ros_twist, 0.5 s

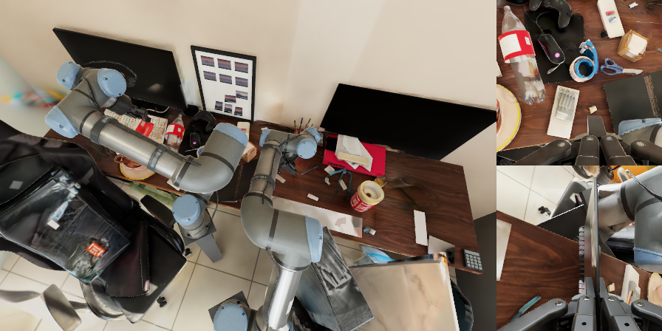R 365 247 185, -79 5 -61, -55 40 74, 4. L 4 550 447, 44 4 -90, 65 -71 28, 0. Camera 77 -209 1194, 22 45 -86, 90 -45 0

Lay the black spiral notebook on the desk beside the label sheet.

right_twist: {linear: {x: 0.019, y: -0.014, z: -0.052}, angular: {x: 0.00, y: 0.00, z: 0.00}}
right_gripper: {position: 0.000}
left_twist: {linear: {x: 0.000, y: 0.000, z: 0.000}, angular: {x: 0.00, y: 0.00, z: 0.00}}
left_gripper: {position: 0.000}
